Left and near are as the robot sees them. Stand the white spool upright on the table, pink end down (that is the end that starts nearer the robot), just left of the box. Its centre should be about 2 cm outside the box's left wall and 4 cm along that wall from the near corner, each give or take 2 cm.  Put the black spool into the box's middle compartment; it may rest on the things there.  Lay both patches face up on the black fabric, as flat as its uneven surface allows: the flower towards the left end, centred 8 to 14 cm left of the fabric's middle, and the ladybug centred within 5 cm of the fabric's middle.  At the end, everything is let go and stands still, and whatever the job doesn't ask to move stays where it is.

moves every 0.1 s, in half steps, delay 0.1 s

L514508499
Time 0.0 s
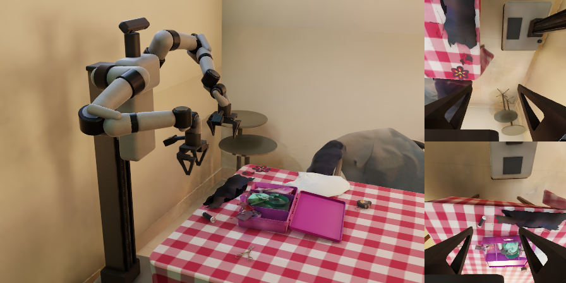C520 R483673647500600499537501593089e406615614 L512673736498600501406498534090e482585805

L532518501500502500500
L566538500500506500500
L590552499498510499500
L603560500499510497500e535540470
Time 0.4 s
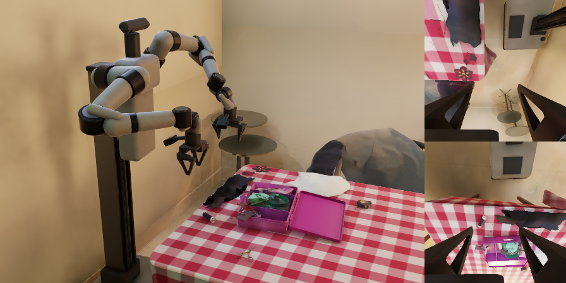C520 R483673647500600499537501593089e406615614 L521678737499600501407499537090e484588803

L600564498500510500500e536546464
L605562494498512499500
L604562491497512501500
L571566494499508502500
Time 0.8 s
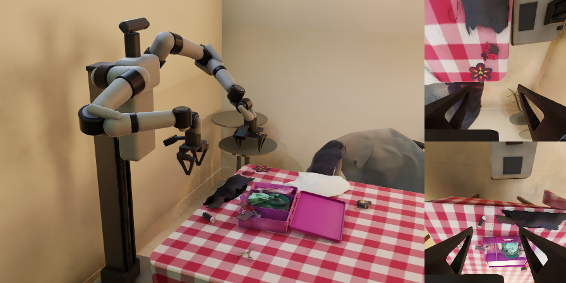C520 R483673647500600499537501593089e406615614 L544690737501600501411501545090e491597796

L546566493499504502500
L518550490
L507534488
L503516495
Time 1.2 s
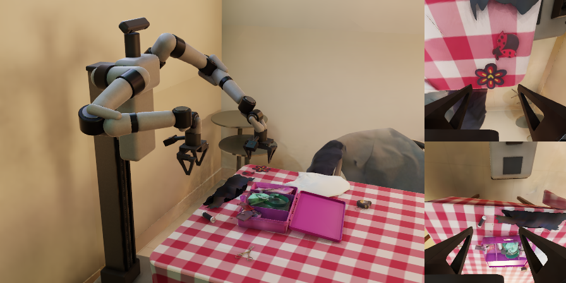C520 R483673647500600499537501593089e406615614 L551702737499600501412499548090e495606790

L510504499
L510498499
L508498498
L508500498
L508500498
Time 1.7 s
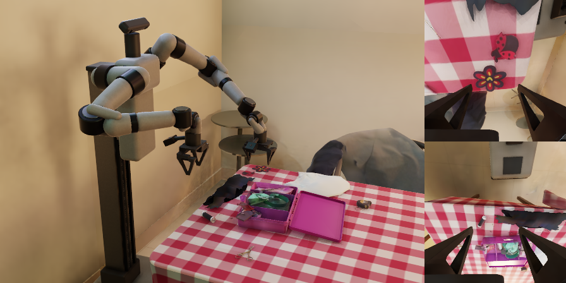C520 R483673647500600499537501593089e406615614 L551703736499600501413499548090e495607790

L507500500
hold
hold
hold
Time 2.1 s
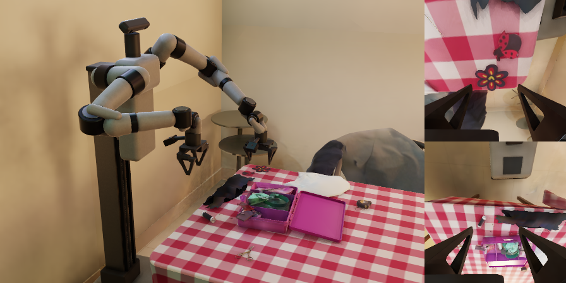C520 R483673647500600499537501593089e406615614 L552703736500600500412500548090e495608790

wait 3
L500504500
L503508499
L507518500
L510524499
L505528499500498500500
L504528498
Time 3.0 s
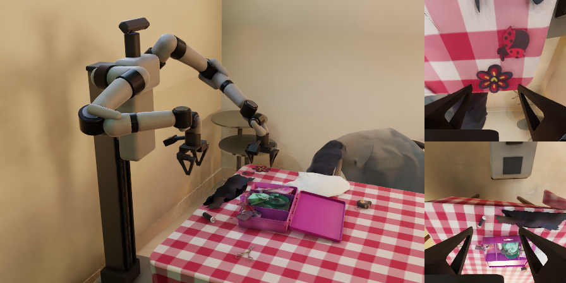C520 R483673647500600499537501593089e406615614 L554706737501600500412500548090e495610788

L502522497
L501518498
L499512497
L498508499
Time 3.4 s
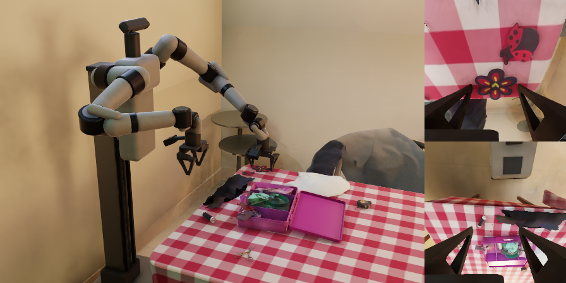C520 R483673647500600499537501593089e406615614 L555710736500600500412500547090e496613786

L498508499
L498508499
L498508499
L498508499
L498508499
L498508499
L498508499
L498508499
L498506499500500500495
L498504499500500500495
L498504499500500500492
L498504499500500500492
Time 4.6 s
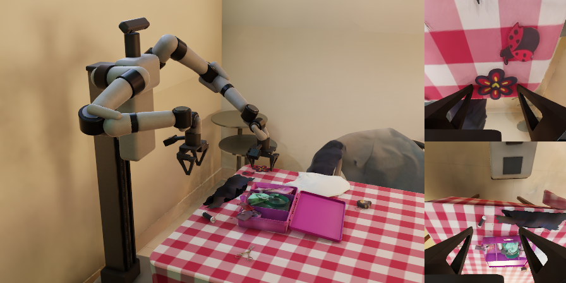C520 R483673647500600499537501593089e406615614 L555710736500600501412500547085e496613786

L498504499500500500492
L497502501500498500492
L496500500500500500492
L495502501500500500492
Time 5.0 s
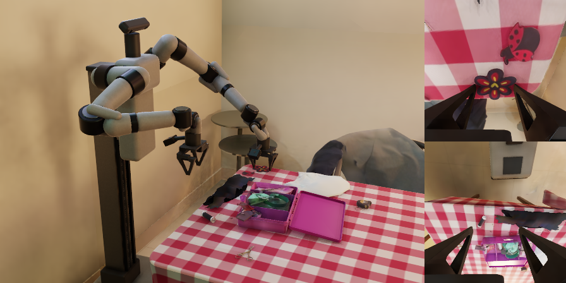C520 R483673647500600499537501593089e406615614 L555710736500600500412500547074e496613786

L495504504500500500495
L496502502499500502495
L496502500499500502506
L496494500
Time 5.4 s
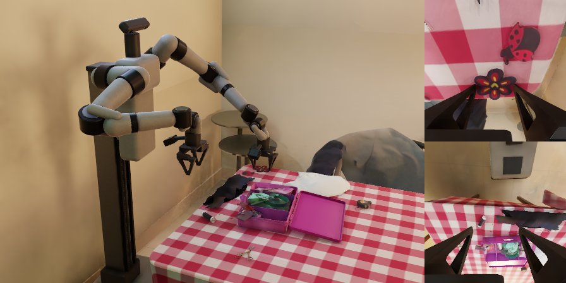C520 R483673647500600499537501593089e406615614 L555710736500600500412500547074e496613786

L496486500
L498464499
L499446502
L490446489
